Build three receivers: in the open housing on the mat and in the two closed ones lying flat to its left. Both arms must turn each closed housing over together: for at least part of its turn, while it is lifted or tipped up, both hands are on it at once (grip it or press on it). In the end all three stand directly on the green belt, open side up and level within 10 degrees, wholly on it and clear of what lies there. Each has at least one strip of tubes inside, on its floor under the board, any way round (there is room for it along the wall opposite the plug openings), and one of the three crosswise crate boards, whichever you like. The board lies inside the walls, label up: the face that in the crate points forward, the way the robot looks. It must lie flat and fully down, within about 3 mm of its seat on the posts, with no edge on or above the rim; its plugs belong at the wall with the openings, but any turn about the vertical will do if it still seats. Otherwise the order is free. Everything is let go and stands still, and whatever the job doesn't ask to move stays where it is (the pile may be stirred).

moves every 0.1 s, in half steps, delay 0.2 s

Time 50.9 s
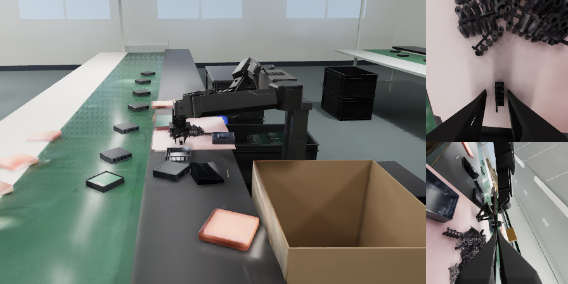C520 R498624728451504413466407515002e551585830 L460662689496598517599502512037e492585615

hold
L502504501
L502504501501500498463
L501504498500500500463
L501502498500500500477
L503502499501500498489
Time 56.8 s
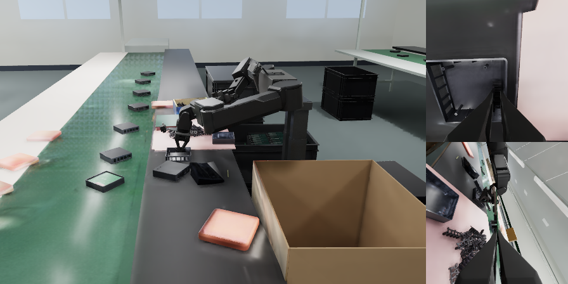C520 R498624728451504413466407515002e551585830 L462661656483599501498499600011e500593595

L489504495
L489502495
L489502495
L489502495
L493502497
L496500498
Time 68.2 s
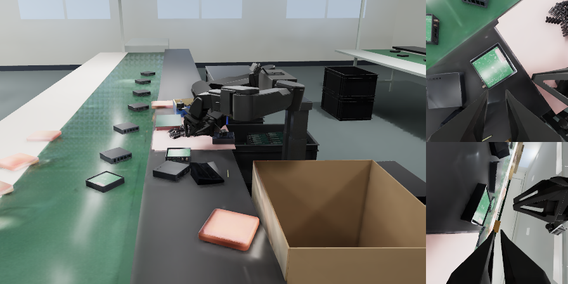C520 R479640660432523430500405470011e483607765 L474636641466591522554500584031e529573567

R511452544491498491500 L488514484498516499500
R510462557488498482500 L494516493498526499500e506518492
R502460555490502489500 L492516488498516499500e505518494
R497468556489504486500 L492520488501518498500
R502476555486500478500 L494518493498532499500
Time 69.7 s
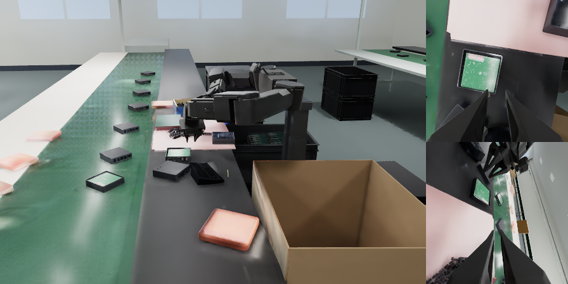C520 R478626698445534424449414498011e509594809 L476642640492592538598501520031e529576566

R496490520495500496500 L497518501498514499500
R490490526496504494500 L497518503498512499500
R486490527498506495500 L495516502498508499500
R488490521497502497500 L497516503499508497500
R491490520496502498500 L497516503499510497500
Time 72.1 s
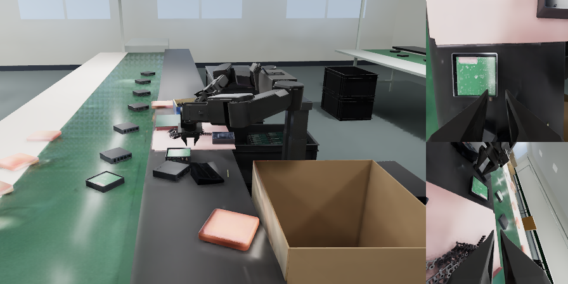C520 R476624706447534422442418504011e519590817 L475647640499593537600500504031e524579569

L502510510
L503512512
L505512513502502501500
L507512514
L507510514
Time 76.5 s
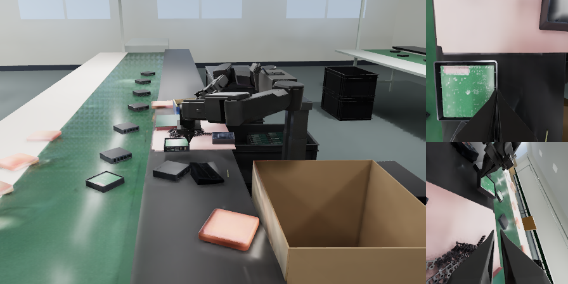C520 R476624706447534422442418504011e519590817 L470644645495593538599501512002e520578573

L421508506498472499499
L426510504498474499499
L430512504501474498499
L424512503501472498499
L430514504499476497499
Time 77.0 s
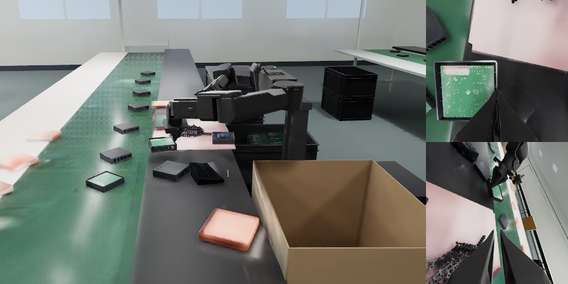C520 R476624706447534422442418504011e519590817 L454643647486592535595501533002e513578579

L431518507499474497499
L425518506499470497499
L432518505499476497499
L431516507500476500499e467526540
L424516503501470498499e466528542
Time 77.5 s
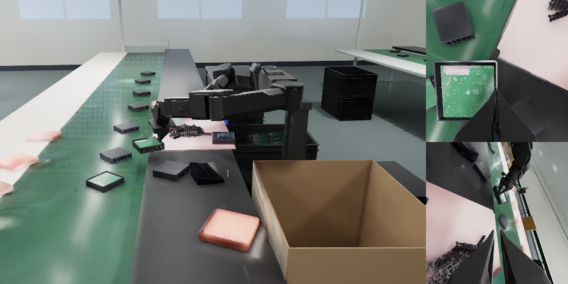C520 R476624706447534422442418504011e519590817 L437643648479593531585502552002e507579587

L433518503501474498499
L432522505499474497499
L428528505501472498499
L435530504499474497499
L451550502499480497499
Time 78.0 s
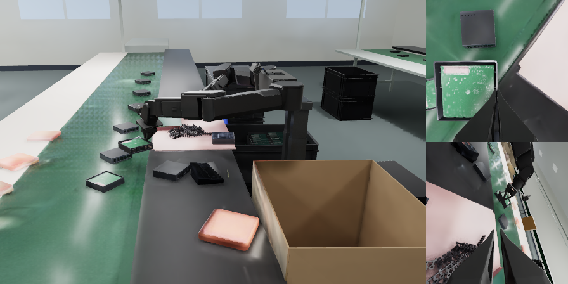C520 R476624706447534422442418504011e519590817 L421644649472592526572502569002e500582596

L454566499501482498499
L471560496499486497499
L489564495497492497499
L496560494
L498558495
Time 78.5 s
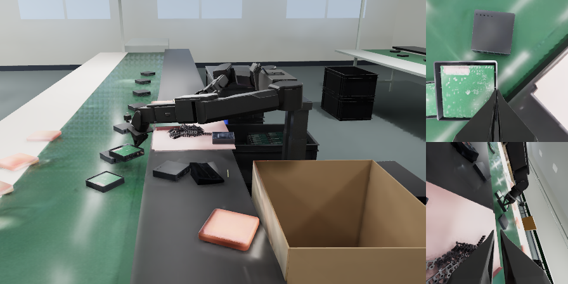C520 R476624706447534422442418504011e519590817 L413653650470592525564500577002e495588606

L503562499
L502556501
L500546500
L501540498
L502532496
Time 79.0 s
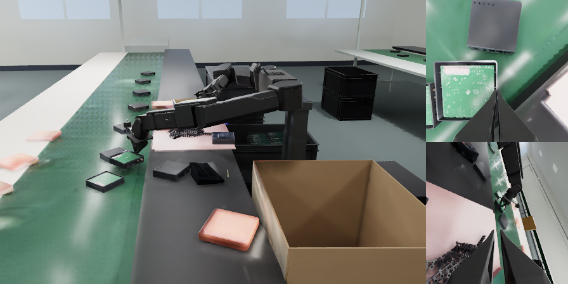C520 R476624706447534422442418504011e519590817 L412661650469592525563500578002e494592607

L501532498
L501534498
L502538501
L504540500
L503534499
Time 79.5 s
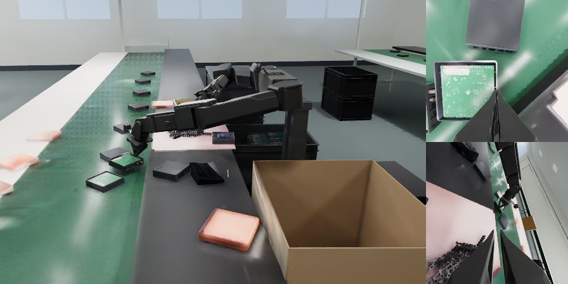C520 R476624706447534422442418504011e519590817 L412664650469592525563500578002e494593608

L503526499
L501522498
L503520499
L503520499
L502520501
L502518501
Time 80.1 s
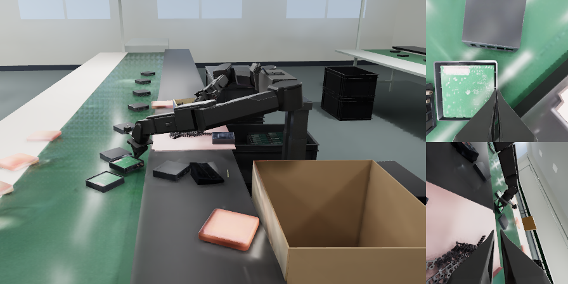C520 R476624706447534422442418504011e519590817 L412666650469592524563501578002e493595608

L500510500
hold
hold
hold
hold
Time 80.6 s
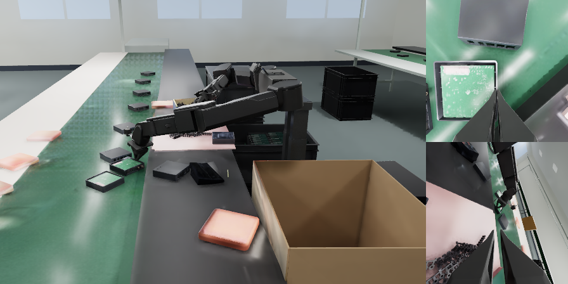C520 R476624706447534422442418504011e519590817 L412668650470592523562501578002e493596609

hold
R501500498498500499518 L500500500500500500525
R500500500498500499518 L500500500500500500525
R500500500501500498511 L500500500500500500518
hold
hold
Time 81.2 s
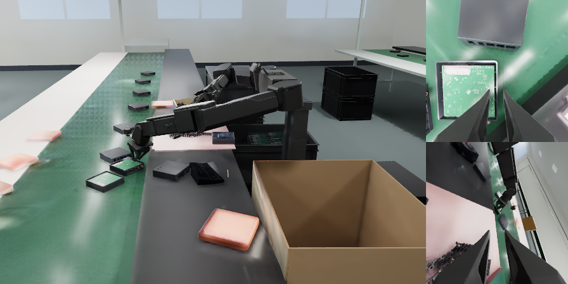C520 R477624706447534422442419503027e519590817 L412668650470592523562501578025e493596609

hold
hold
R507500529 L500488500
R511500559502498496500 L500476500
R510502585507502494500 L502466501
R503498558 L499464502
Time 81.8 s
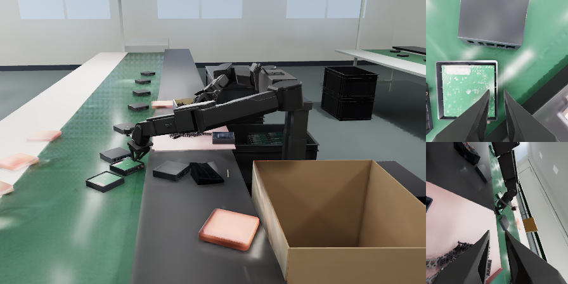C520 R478625710450536421440420502027e524589819 L413668649471593522562501578025e493595609

R504498550503502499500 L502452505
R514502557502496496500 L507444499
R513502580504502495500 L509434500
R499502565505506498500 L506444501
R502498554503502499500 L511444505
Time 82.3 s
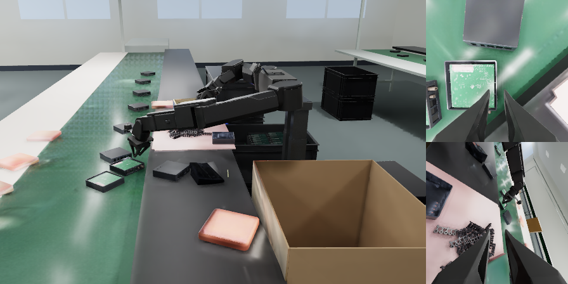C520 R481625726452541422437422498027e541585827 L413660649471593521562502578025e494591607

R512500558503498497500 L517440505
R511500579506504496500 L520424504502504501500
R500498564504506500500 L514436504
R504500554503502499500 L523448512504506502500
R514504561503500497500 L537456516503508499500
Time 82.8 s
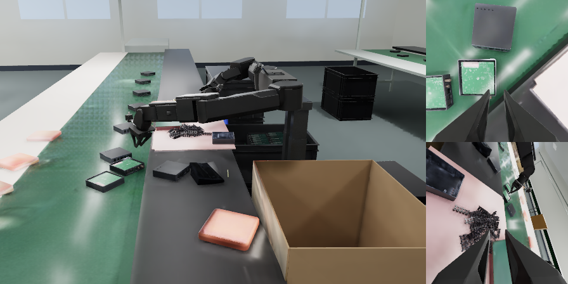C520 R484626741453544423434425497027e558582830 L415648650470593521563503578025e496585603

R514504581505506498500 L546448520501512498500
R505502563504506500500 L529452517502508501500e516484474
R509504554505504498500 L533466524501510503500e513494475
R518506558504502495500 L546482525500514500500
R521506575504506495500 L558488528499518497500
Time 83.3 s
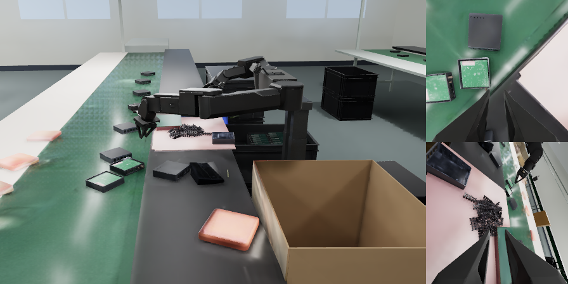C520 R489628753457548423430429495027e571581831 L422640653472593522567503575025e499581599

R510506561505508498500 L541490521500512500500
R516508553504508495500 L540490522500512500500
R528514554503504493500 L545492522498514499500
R534516572504508491500 L552492525496516498500
R522516558503508493500 L538490519497512501500
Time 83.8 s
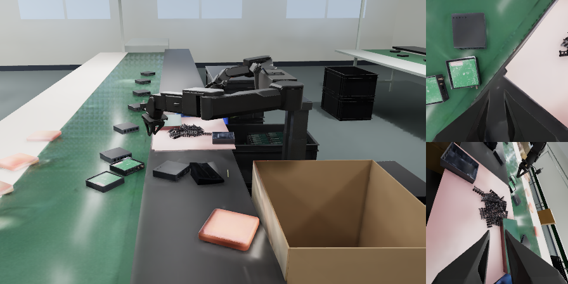C520 R494629766457550425427432496027e581579830 L432641659477594524574502567025e500581596

R525518548501510492500 L538490519497512501500
R537524549501510487500 L543494517497512501500
R550532566503512484500e547472484 L551494523496516500500
R535528550503510488500e530476487 L541494516498514499500
R538530539502512486500 L538492517498512499500
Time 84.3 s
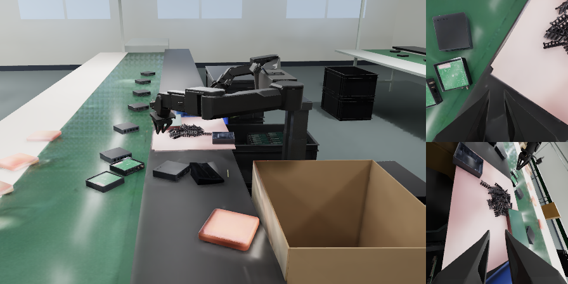C520 R502632779456553428422438502027e592577827 L441641665480595523581502559025e501580595

R546528534499514487500 L542494519497512501500
R564538544499518482500 L552494525496516500500
R551534533498512484500 L540494518496514498500
R543536530500510485500 L539494520498512499500
R546546534499512482500 L544494524498514499500
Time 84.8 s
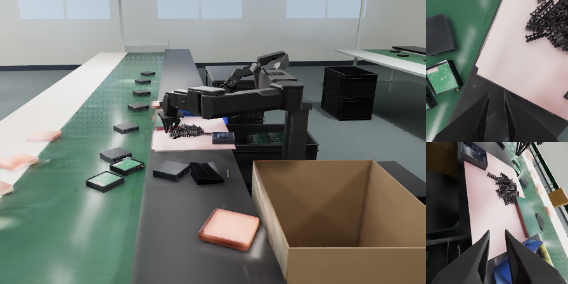C520 R513637788454557432417446512027e601573824 L450641670483596523586503552025e501579595

R559554539497514477500 L557496530496518498500
R546540534499512482500 L540494522497514501500
R537542534501506483500 L543494526497514501500
R538554537500502480500 L547496527496516500500
R542566547501506474500 L557498534496520498500
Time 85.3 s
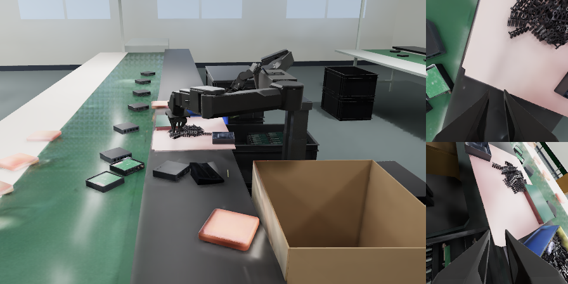C520 R521645795455560434412456520027e603571822 L457642674486596522589503545025e501579596

R531548534500504480500 L542496528498514499500
R516550529501496483500e451496517 L541496525498514499500
R511562534500492480500e428502525 L548496526496516500500e495478515
R513578545501490474500 L558498532496518500500e493476521
R510554533502494481500 L546494525496516498500
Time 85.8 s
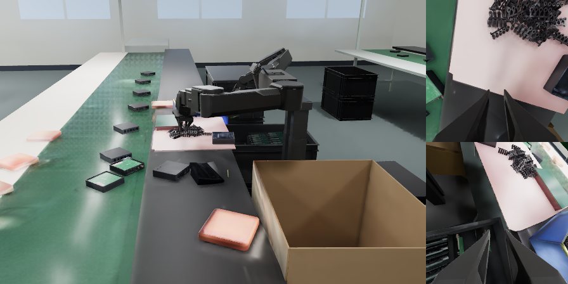C520 R527657804464565434407470521027e597570824 L466643680489597521593503535025e499578598

R501552533501492483500 L546496525497514497500
R498560534500486480500 L548498526496514498500
R493580545504482476500 L560498533496520498500
R492554527503488484500 L547496523498516499500
R497554531502492486500 L544496519498514499500
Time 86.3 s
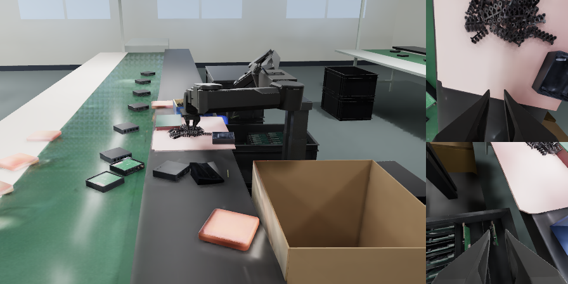C520 R525670812480569430402483511027e579575829 L476644686492598520597503525025e497576603

R500562535500488485500 L549498522496514498500
R498582543505486478500 L561498531495518498500e492478534
R495556522502490486500 L547498523496514498500e495476526
R501556522503492488500 L544496519496514498500
R508562527503492488500 L548498521497514497500
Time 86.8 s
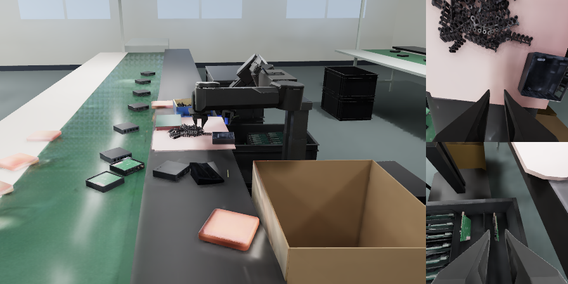C520 R521683818493569428400493503027e559583830 L485644692495598518599502515025e495575608

R507574529505492485500 L558500528497518497500
R496552509502494490500 L547498518496514498500
R500542509501496492500 L539498511496512498500
R507536510 L535498511498510499500
R514540517503500493500e479534493 L536498512499510497500e499478522
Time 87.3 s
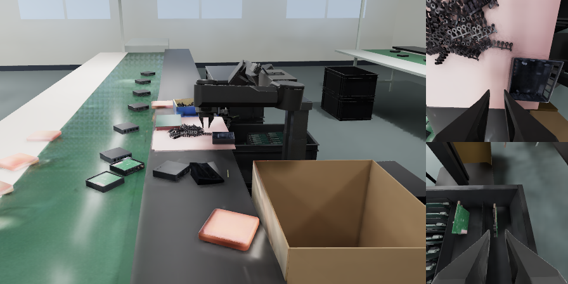C520 R519693822499570428400497498027e545591828 L492645697497599516600501507025e494574614

R505534502e483532495 L533498510499510497500e499478522
R498528499 L523496503496508500500
R494520499 L523496503498508499500
R496522498 L524498504498508499500
R501522498 L523498503498506499500
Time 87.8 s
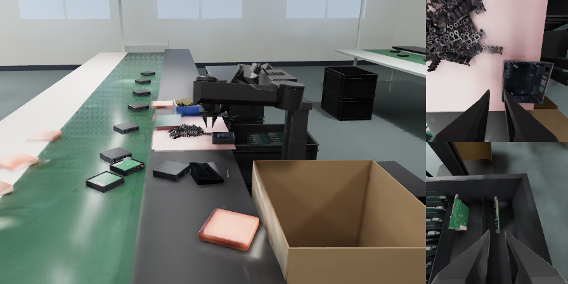C520 R520700825500571429400499499027e541597827 L497645700499599516600501502025e493572618

R503522499500498496500 L524498504498506499500
R503518497 L521496503498506499500
R506514496 L518496499
R507510494 L514496498
R509508495 L512496497
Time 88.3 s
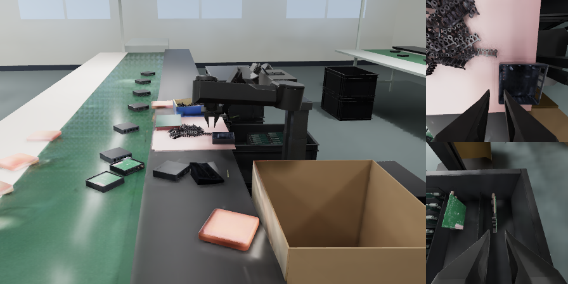C520 R519703826501571429400499498027e538600826 L499646701499599515600501500025e492572620

R509508495 L512496497
R509508495 L512496497
R507508494 L510496498
R506506496 L505498498
R503504497
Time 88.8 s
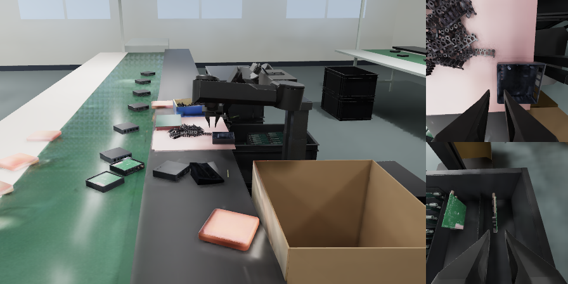C520 R520703825501571429400500498027e538600826 L500645701500599515600500499025e492571620

R504502500
hold
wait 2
R500518491 L499520493
R499532487 L498536490
R502532486 L499538488
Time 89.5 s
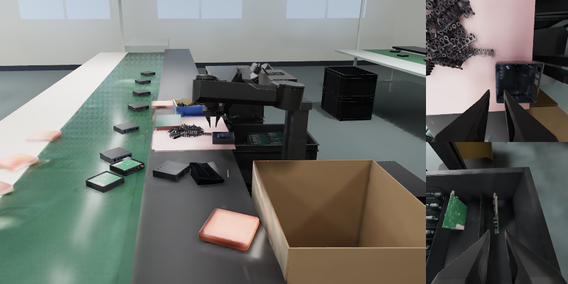C520 R520704825501570429400500499027e537602825 L500646700500599514600500498025e492572620

R499526488 L503538493
R499520497 L500534496
R503520497 L500532496
R500514496 L499524497
R500510496 L496520498
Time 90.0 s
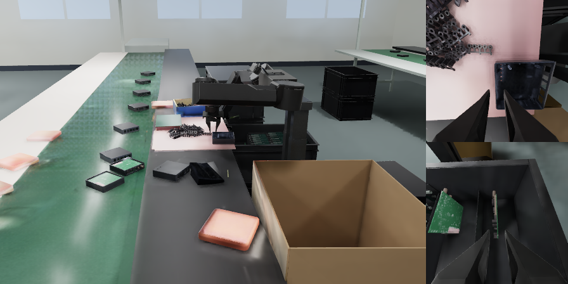C520 R520711822502570429400500498027e534606824 L501652699500599514600501497025e492574621

R499510497 L496520500
R502514496 L496524500
R500514496 L496526500
R498514495 L496524500
R498508499 L496516500
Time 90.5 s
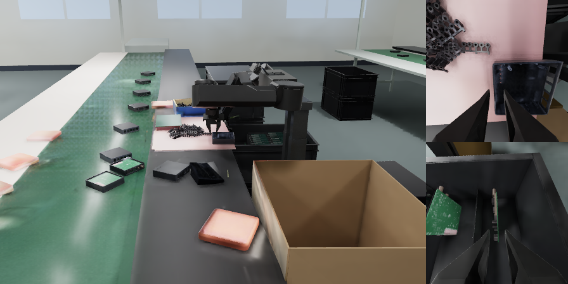C520 R520714821502570429400501498027e534609823 L501656699500599514600500497025e491576621

Re507502503 L493510501
Re509498504 L493508501
R497496503 L493508501
R492494503 L493508501
R492494503 L493506501
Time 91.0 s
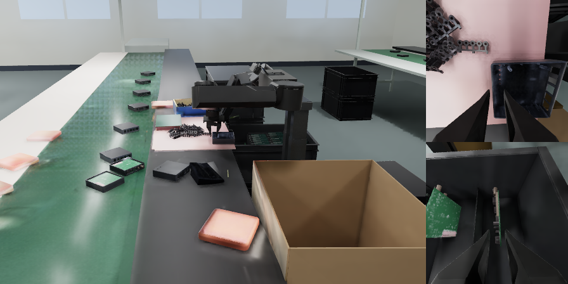C520 R521715820502570429400501498027e534611822 L501657699500599514600500497025e491578621

R494496499 L493504501
R494498499 L494502499
R496498498
hold
hold
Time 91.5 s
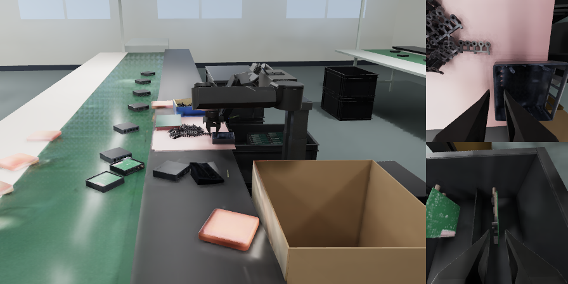C520 R520715820502570429400501498027e534611822 L501658699500599514600500498025e491579621

R499498502501500503473 L500500500500500500475
R499498502501500503473 L500500500500500500475
R502498501500500500486 L500500500500500500488
hold
hold
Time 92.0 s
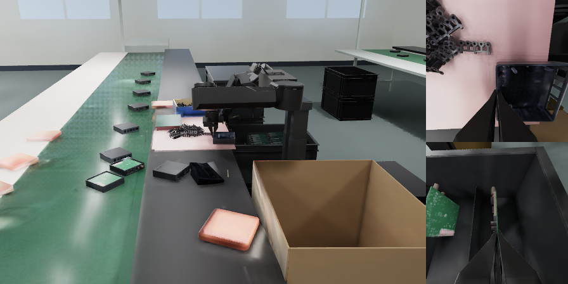C520 R520715820502571429400500498002e534610822 L501658699500599514600500498002e491579621

hold
hold
hold
R502470501 L500490500
R502440501 L500480500
R497440503 L500480500
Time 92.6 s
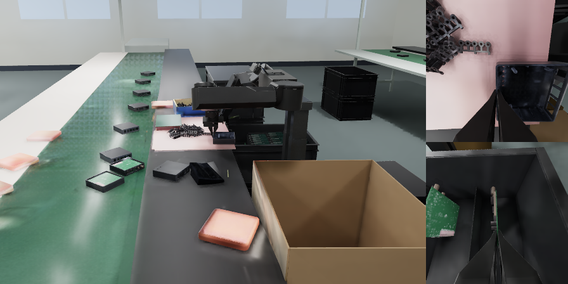C520 R520714820503571430400501497002e535608823 L501658699500599514600500498002e491578621

R496442498 L500474500
R500440491 L498466499
R487446481494498504499 L497468501
R494444495 L498468499
R501446494 L502470496
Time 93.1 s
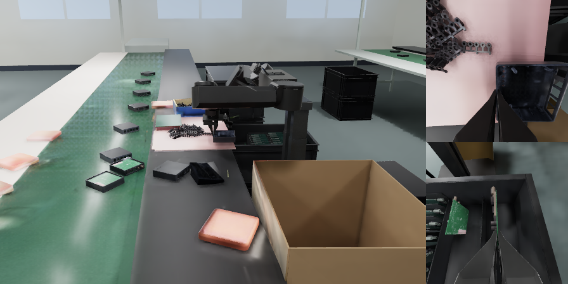C520 R520699821502571430400500497002e543595827 L500654699500599514600500499002e491577621

R491444491 L499468497
R494454495 L502472496
R498466490497500503499 L503476497
R498472490 L504478495
R499476493498502504499 L504480495
